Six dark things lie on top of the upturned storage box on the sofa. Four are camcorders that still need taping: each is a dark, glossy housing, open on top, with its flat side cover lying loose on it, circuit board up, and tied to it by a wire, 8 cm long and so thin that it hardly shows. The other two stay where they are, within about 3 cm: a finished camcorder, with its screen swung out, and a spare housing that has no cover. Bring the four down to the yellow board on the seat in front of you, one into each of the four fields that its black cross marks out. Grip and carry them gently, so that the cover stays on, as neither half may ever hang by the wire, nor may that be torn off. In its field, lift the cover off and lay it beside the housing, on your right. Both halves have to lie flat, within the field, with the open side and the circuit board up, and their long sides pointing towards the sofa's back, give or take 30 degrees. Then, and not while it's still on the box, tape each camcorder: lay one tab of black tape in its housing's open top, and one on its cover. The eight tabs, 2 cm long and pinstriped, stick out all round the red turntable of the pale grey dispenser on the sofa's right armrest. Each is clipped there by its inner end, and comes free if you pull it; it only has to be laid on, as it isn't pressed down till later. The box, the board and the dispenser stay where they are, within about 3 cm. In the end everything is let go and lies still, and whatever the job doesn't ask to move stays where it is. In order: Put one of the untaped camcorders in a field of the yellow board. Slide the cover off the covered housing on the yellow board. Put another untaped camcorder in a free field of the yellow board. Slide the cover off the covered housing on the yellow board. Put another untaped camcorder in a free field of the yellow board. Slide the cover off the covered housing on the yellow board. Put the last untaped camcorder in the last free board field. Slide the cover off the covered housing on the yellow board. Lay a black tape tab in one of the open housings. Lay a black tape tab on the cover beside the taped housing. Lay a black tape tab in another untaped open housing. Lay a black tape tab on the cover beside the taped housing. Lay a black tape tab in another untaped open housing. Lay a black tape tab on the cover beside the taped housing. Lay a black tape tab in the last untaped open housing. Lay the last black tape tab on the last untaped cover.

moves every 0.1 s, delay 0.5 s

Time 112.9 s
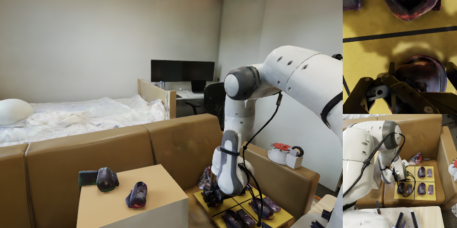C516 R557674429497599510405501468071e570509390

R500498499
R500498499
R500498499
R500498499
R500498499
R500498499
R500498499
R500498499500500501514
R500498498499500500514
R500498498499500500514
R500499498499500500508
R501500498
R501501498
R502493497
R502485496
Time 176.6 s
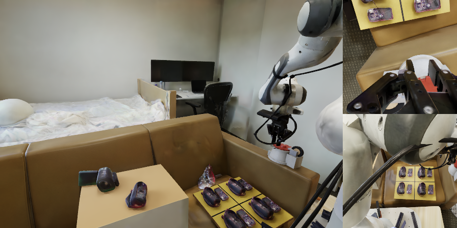C516 R643601460498600496476503597025e613466371

R501519512
R501519512
R501519512
R501520512
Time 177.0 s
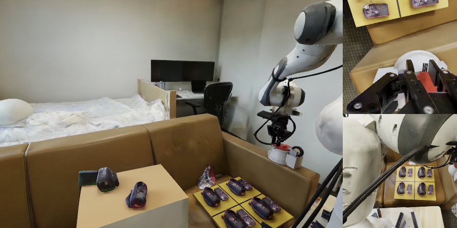C516 R645604463498600495477504597025e614469374

R501517513
R501515513502500502500
R501512513503500502500
R500511513503500502500
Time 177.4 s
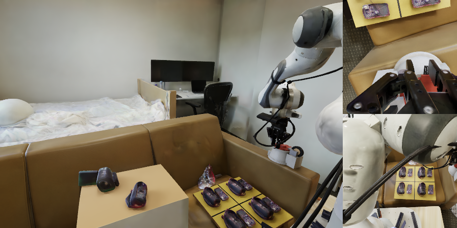C516 R645607463498600494477505597025e615471376

R500511513503500502500
R500511513503500502500
R501510511
R501508508
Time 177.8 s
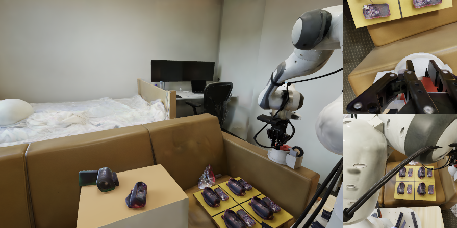C516 R645608463498600494477506597025e615472377

R500505505
R500501503
R499498501
R499497500
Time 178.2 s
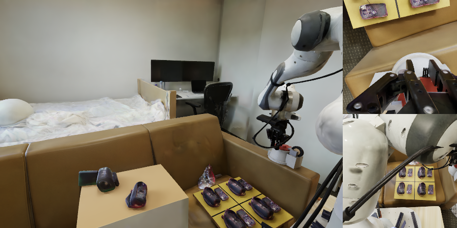C516 R645610465497600495478504597025e615474378

R499498498
R499498497
R499498497
R499498497
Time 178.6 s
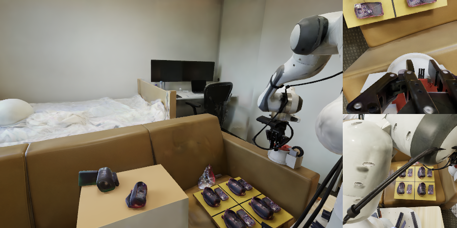C516 R645612466496600496477503597025e616475379

R499498497
R499498497
R499498497
R499498497
R499498497
R499498497
R499498497
R499499497
R500499498
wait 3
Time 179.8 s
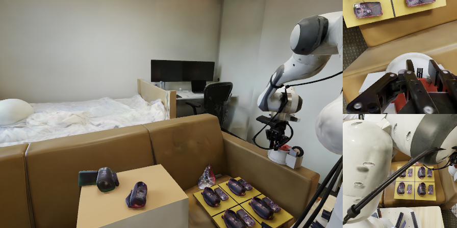C516 R645611466496600497477502597025e616475379

hold
R500500500499500500476
R500500500499500500476
R500500500499500500479
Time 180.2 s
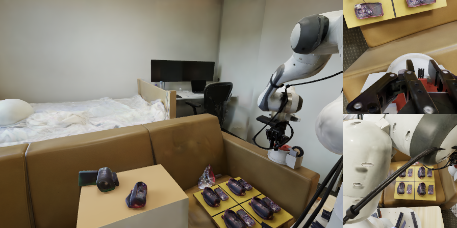C516 R645611466496600496477503597025e616475379

R500500501500500500488
R501500501500500500493
R501500501500500500493
R501500501500500500493
R493499499
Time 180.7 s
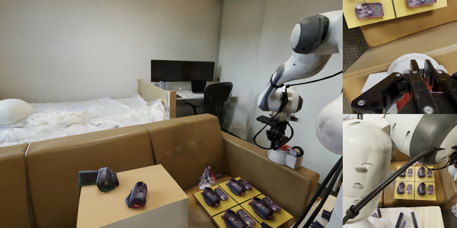C516 R645611466496600496477503597008e616475379

R486498497
R480493489
R477487481
R476495470
R477503463
R483507469502502498493
R484518470503502498493
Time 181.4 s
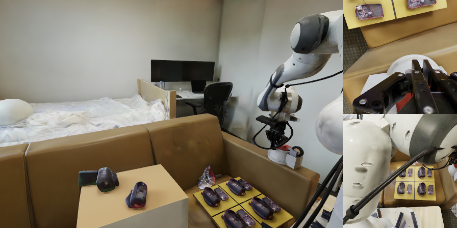C516 R643611465496600496476503597008e615474378

R485525472503502498493
R484532471503502498493
R484537473503502498493
R485540476503502498493
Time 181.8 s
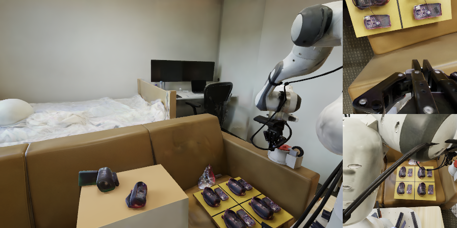C516 R637611457495600494475505597008e613470375

R486544480504502498493
R488547483504502498493
R489550485503502498493
R490551486503502498493
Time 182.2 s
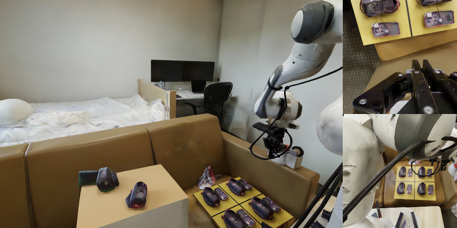C516 R632618448496600494475504597008e612469375

R491552488503502498493
R492553490504503498493
R492553490504503498493
R493554492503502498493
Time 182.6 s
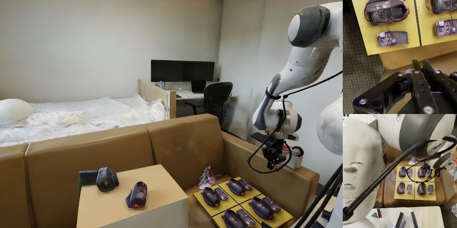C516 R628630440497600496475503597007e611473378

R494553494503502498493
R496549498503502498493
R497541503503502498493
R499536506503502499493
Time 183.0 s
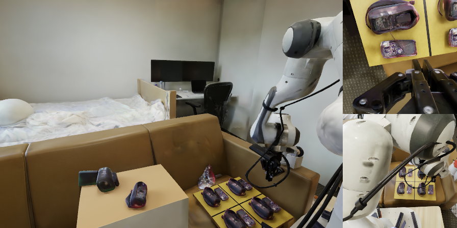C516 R626643435498600497475503597007e612481383

R499531508503502499493
R500527509503502499493
R500524509503503499493
R500522508503503499493
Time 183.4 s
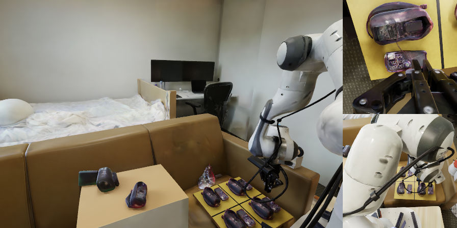C516 R624656431499600497475503597007e612489388

R500517508503502499493
R500517507503502499493
R500517507503502499493
R500518507503502499493
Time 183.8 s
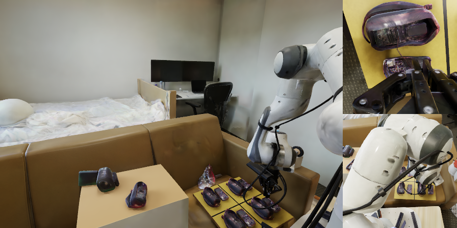C516 R624662431499600497475503597007e613495390

R500518506503502499493
R500516506503502499493
R501513506503502499493
R501510506503502499493
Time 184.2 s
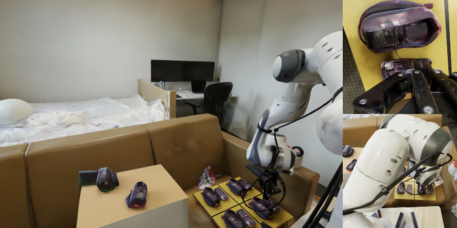C516 R624665431499600497475503597007e613498391

R500509506503502499493
R500508506503502499493
R500508505503502499493
R500508504
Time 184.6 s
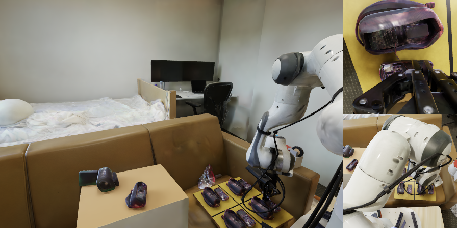C516 R624667431499600497475503597007e613500392

R500506502
R500504502
hold
hold
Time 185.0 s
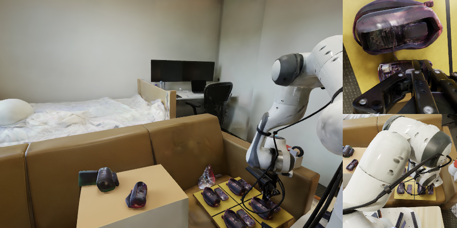C516 R624667432500600499476501597007e613501392

R500498500
R500498499
R500498499
R500498499
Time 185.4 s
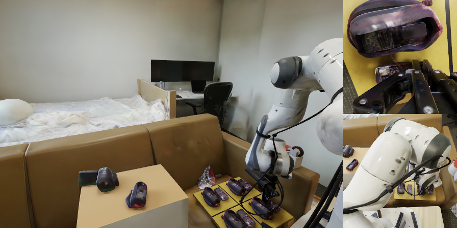C516 R624670432500600500477500597007e613503393

R500498499
R500498499
R500498499
R500498499
R500498499
R500498499
R500498499
R500498499
R500498499
R500498499
R500498499499500500523
R500498498499500500523
R499499498499500500522
R499499497499500500513
R499491497
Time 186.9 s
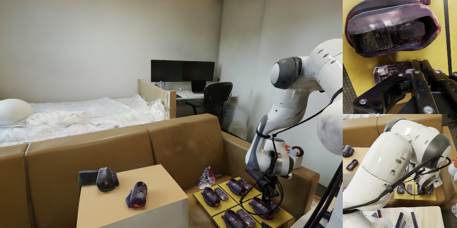C516 R624669433500600500477500597007e613503393

R500482498
R502462501499498501500
R504445503499497501500
R509431507499492501500
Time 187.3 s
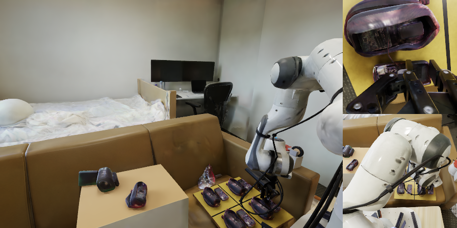C516 R624669433500600500477500597031e613502392

R513422510499487501500
R517420512499483501500
R520421513499481501500
R524424516499480501500
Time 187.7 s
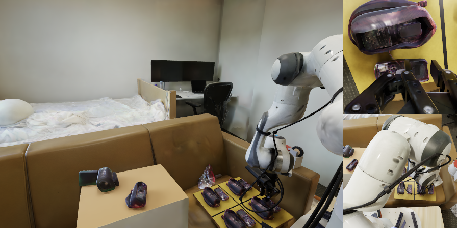C516 R624660434500600500476500597030e612494389

R527427518499479501500
R530431523499478501500
R532434529500477501500
R535440537500477501500
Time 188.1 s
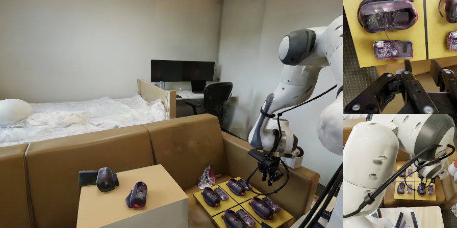C516 R627637440498600500463500593030e613478381

R538445543500477500500
R543453549500477500500
R546459554500477500500
R545472553500480500500
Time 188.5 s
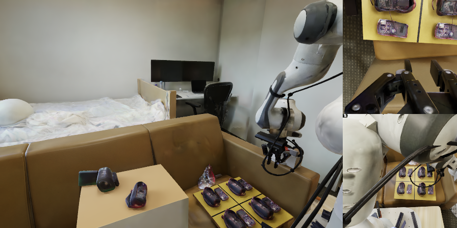C516 R634618445497600498447500585030e614468373

R544483551500482500500
R542494550500484500500
R533505540500488500500
R534509541500489500500
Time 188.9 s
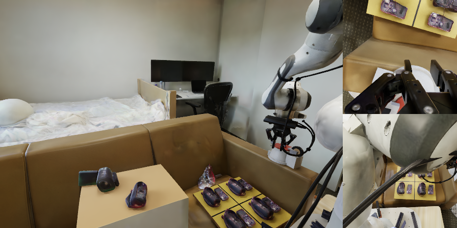C516 R644600456496600498430499572030e617464368

R536510543499489500500
R539509546499488499500
R539518546500488499500
R538528544500488499500
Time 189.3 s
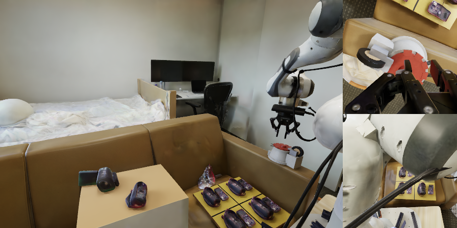C516 R653592467496600497421498561030e621468370

R531541535500490500500
R525547526501492500500
R520546519501494499500
R517539515501495499500
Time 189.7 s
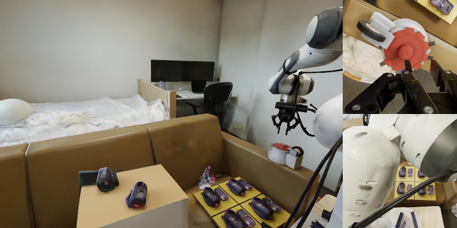C516 R660591476496600496415498553030e625476376

R515531514502496498500
R513526513502497498500
R513523512502498498500
R513520512503498498500
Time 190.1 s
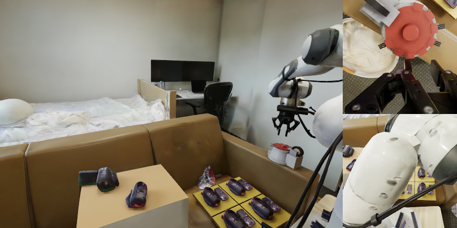C516 R665600481494600495411498546030e628486381

R513520511503498498500
R512521510503498498500
R512522510503498498500
R512522510503498498500
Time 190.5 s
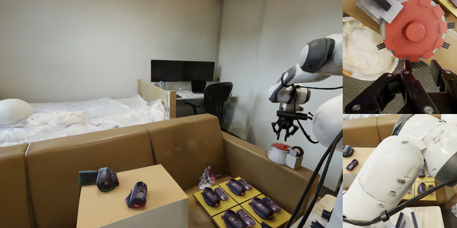C516 R665605482494600494411498545030e629491383

R513519510503498498500
R513516511503498498500
R513514511503498497500
R513513510503498497500
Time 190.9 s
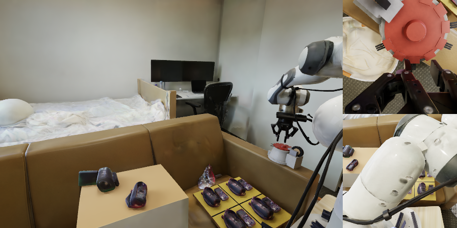C516 R665608482494600493411498545030e630493384

R512513510503498498500
R512513510503498498500
R510512508
R508509506
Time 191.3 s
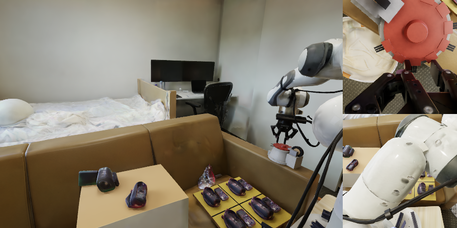C516 R665610482494600493411498545030e630494384

R504505503
R501500502
R499497501
R498496500
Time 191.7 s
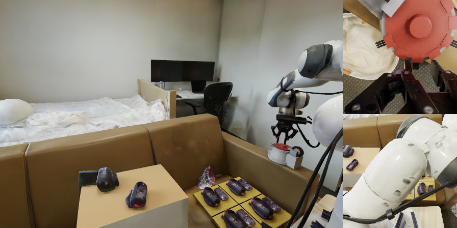C516 R667612484496600495410498544030e631496385

R498497498
R499499497
R499499497
R499499497
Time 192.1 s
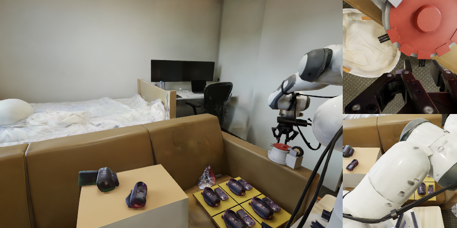C516 R668613485496600496410498543030e632498385

R499499497
R499499497
R499499497
R499499497
R499499497
R499499497
R499499497
R499499497
R499498497
R500498498
R500498498
R500498499
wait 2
R500500500500501500470
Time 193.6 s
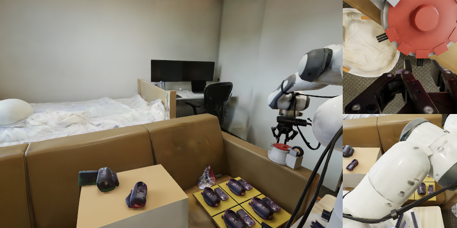C516 R668613485496600496410498543030e632498385

R500501500500501500470
R500501500500501500473
R500500501500501500482
R500500501500501500491
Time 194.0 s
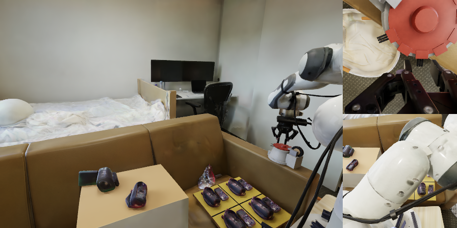C516 R668613484496600496410498543030e631497385

R500500501500501500493
R500500501500501500493
R503500508500500500493
R506500514
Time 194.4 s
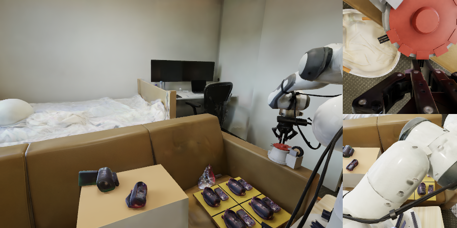C516 R668613484496600496410498543007e631497385

R507489516
R507481517
R500476511
R492474505
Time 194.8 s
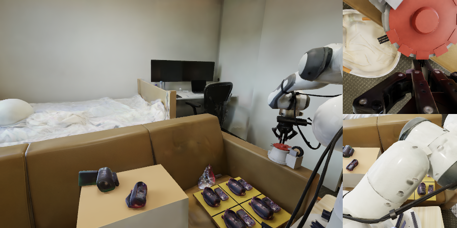C516 R668613484496600496410498543007e631497385

R477481495501501500493
R465487487
R458493481
R455498479501502500493
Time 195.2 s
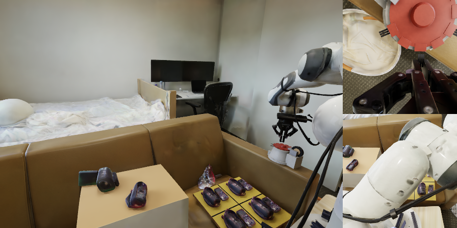C516 R669606487497600495410499543007e630496385

R454501477
R454502476502502500493
R467501482503501500493
R467501483503501500493
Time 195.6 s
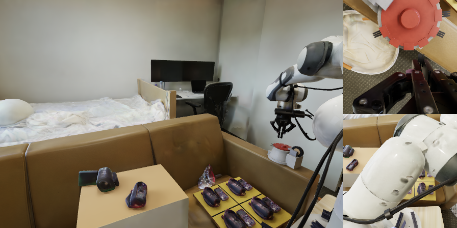C516 R662602485497600495410499544007e628491384

R465502483503501500493
R460504482503501500493
R468503487503501500493
R467504487504501500493
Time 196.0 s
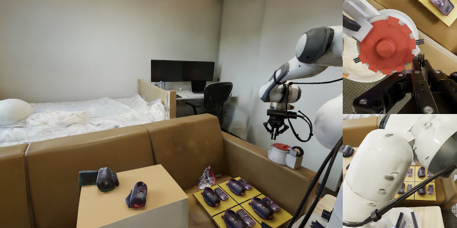C516 R649603479497600494411500546007e623482381

R465504487504501500493
R460506485504501500493
R469504489503501500493
R467505489503501500493
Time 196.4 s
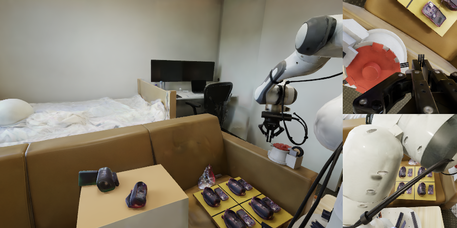C516 R639605474497600494412500547007e619476379

R466507489504501499493
R462509488504501499493
R470507492504501499493
R469508492504501499493
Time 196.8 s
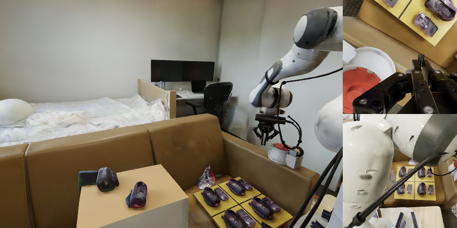C516 R628607468497600494412500548007e615472377

R469509491504501499493
R465512489503501499493
R473508493503500499493
R471510494503500499493
